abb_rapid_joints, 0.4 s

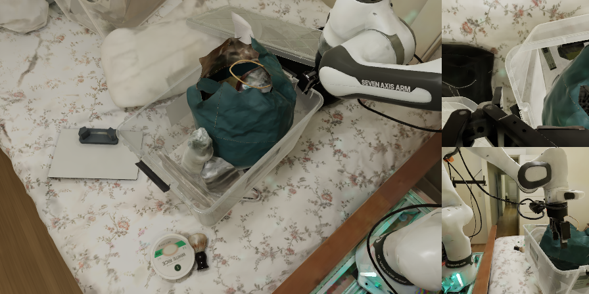R joints -9 -17 -6 -143 -9 134 -1, 453 -136 338, 12 -12 -98, 12 99 -11, 82. Camera 186 427 1069, 35 -29 -89, -64 -77 -1
MoveAbsJ [-9.1,-16.5,-5.6,-142.6,-9.3,134.0,-1.1], vmax, fine, tool0;
g_MoveTo 82.1;

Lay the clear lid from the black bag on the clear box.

MoveAbsJ [-8.2,-11.4,-20.9,-143.7,22.0,147.3,-16.6], vmax, fine, tool0;
g_MoveTo 74.1;
